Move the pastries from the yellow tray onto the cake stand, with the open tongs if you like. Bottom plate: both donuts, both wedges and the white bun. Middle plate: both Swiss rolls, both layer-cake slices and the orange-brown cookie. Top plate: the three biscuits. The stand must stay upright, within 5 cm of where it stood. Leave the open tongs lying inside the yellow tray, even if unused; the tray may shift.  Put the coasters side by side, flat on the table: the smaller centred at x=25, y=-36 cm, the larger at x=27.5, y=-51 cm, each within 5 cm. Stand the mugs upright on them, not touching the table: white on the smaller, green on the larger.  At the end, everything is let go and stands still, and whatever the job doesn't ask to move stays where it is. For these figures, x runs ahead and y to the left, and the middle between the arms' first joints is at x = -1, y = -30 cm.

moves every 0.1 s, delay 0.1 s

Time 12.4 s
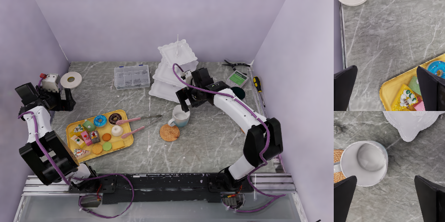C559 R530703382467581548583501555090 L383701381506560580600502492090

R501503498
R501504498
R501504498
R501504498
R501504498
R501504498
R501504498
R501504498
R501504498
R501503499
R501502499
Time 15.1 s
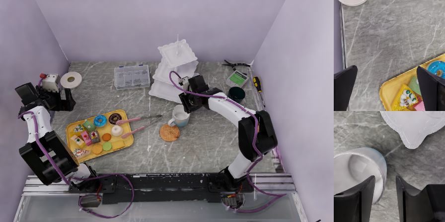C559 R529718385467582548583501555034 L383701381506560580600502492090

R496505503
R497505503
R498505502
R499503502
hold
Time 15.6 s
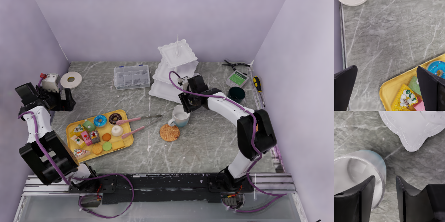C559 R528719386467582548583501555034 L383701381506560580600502492090

hold
R500499500500501500490
R500499500500501500490
R500499500500500500481
R500499500500500500483
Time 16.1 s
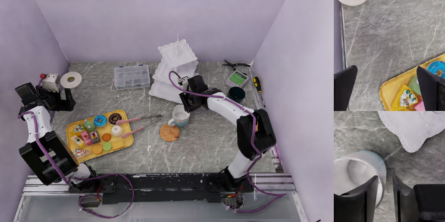C559 R528719386467581548584501555023 L383701381506560580600502492090

R500499500500500500484
R500499500500500500489
R500499500500500500493
R500499500500500500495
R499499500500500500495
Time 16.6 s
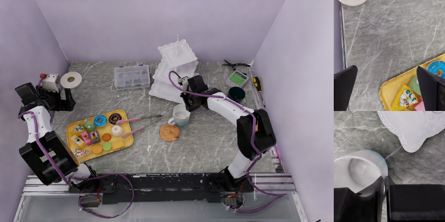C559 R528719386468581548584501554006 L383701381506560580600502492090

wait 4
R500490499
R500481499
R500467496498497499494
R499455495498495500494
R490450494501487502494
R483453490502479503494
R474461481502472503494
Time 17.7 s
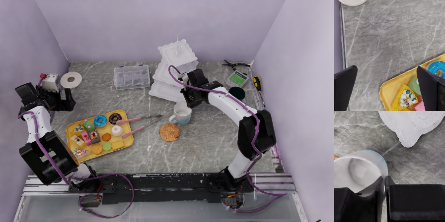C559 R529711385469584545583500556006 L383701381506560580600502492090

R465463475502467504494
R459468474503466505494
R457472474503466505494
R461481477503467505494
R465487479502468505494
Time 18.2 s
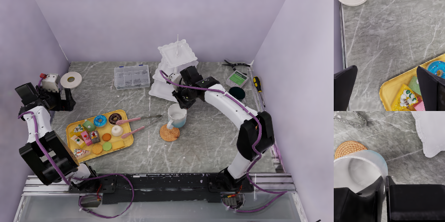C559 R518703377457584532560500580006 L383701381506560580600502492090

R470495483502470505494
R473500485501472505494
R477500487502473505494
R478500489501474506494
R481499491502476507494
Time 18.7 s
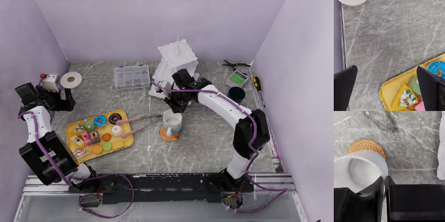C559 R510706372449584517533501594006 L383701381506560580600502492090

R482499493502478507494
R485503496502484507494
R486509497502488507494
R488514498501492507494
R490519497500493506494
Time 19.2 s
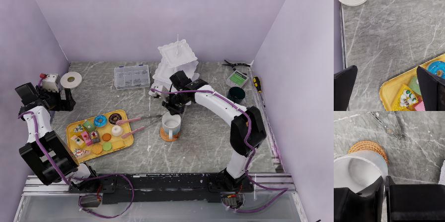C559 R508710371446584510518500598006 L383701381506560580600502492090

R491519496499494506494
R491516496500495506494
R491511496500495506494
R492507496500496506494
R494506494499496505494
